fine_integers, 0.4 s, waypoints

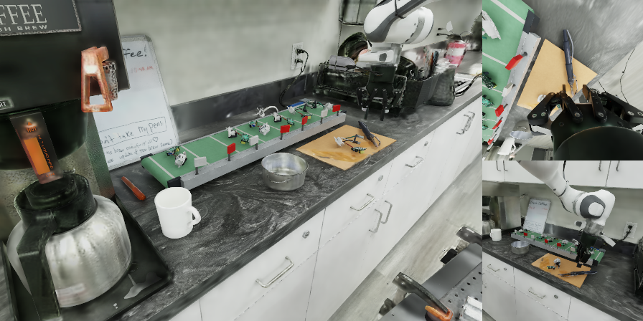R 584 -224 81, -15 16 -98, -72 -69 0, 46. Camera 46 625 425, 75 -45 -49, -52 -86 -1
58421,-22374,8119,-27974,11891,3104,4641

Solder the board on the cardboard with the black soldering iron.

60711,-23752,2178,-27946,11960,3163,4579
